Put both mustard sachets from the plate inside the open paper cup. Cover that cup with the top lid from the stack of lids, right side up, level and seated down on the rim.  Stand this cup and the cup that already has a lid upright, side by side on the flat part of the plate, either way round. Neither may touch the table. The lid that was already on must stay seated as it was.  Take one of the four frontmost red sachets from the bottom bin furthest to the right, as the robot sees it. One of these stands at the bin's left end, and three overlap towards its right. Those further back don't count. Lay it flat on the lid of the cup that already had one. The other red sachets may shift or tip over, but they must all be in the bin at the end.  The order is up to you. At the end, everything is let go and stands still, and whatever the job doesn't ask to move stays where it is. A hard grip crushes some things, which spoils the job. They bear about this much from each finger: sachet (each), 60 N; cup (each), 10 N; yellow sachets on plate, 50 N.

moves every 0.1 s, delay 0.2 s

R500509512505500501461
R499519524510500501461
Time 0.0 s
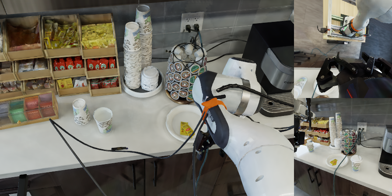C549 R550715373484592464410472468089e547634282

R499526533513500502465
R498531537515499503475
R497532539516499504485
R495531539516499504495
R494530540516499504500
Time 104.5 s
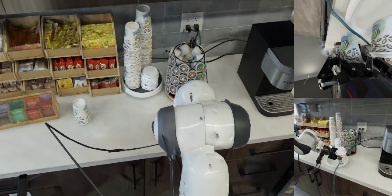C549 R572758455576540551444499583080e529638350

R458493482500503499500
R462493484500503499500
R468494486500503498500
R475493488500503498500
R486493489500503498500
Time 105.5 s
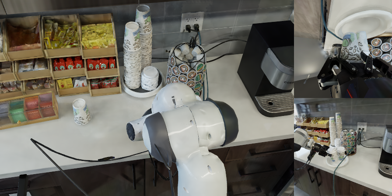C549 R549758452575541552444499583080e523638348

R497502501500504497500
R497502501500503497500
R498501499500503498500
R499499497500504498500
R501498495500504498500
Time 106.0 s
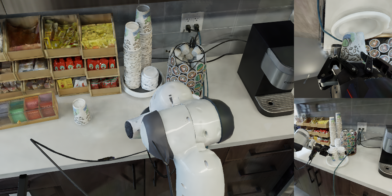C549 R547760455575540552444499583080e522640351

R501497493500504498500
R501497492500503497500
R501497491500503497500
R501497492500503498500
R501498494
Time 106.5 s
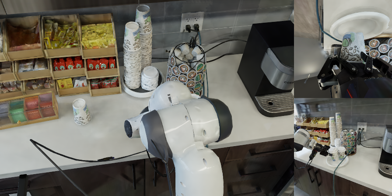C549 R547760456576540551445499583080e521640352

R502498496
R503499498
R503499498
R502499498
hold
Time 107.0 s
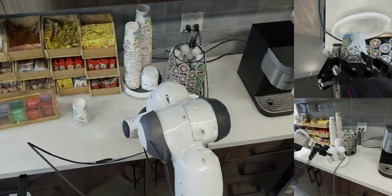C549 R547760455578539549447500585080e520641352

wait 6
R498502499499499503500
R495504498497499505500
R493507498496499507500
R492509498495499508500
R494507499496500507500
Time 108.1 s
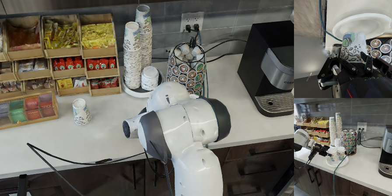C549 R547760454578540549447500585080e520640352

R495508499496500508500
R495509499496500508500
R496508500496499508500
R498506501497499506500
R499504501498499504500
